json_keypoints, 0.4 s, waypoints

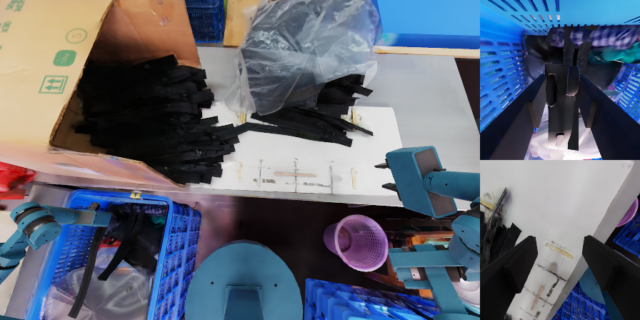R 513 -376 84, 31 -5 -95, -90 -35 -27, 51. L 371 556 -173, -4 1 -100, -3 -100 -1, 30. Camera 376 11 633, 30 3 -95, 3 -100 -2
{"right": {"points": [476.6, -370.1, 198.4, 545.1, -363.9, 93.9, 481.6, -388.5, 74.7]}, "left": {"points": [376.0, 554.5, -52.7, 369.8, 530.9, -172.7, 371.4, 580.6, -172.3]}}

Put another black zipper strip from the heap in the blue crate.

{"right": {"points": [476.5, -370.1, 198.5, 544.5, -364.1, 93.8, 482.1, -388.3, 75.0]}, "left": {"points": [362.7, 557.5, -150.3, 406.9, 546.9, -261.8, 407.5, 566.9, -261.7]}}
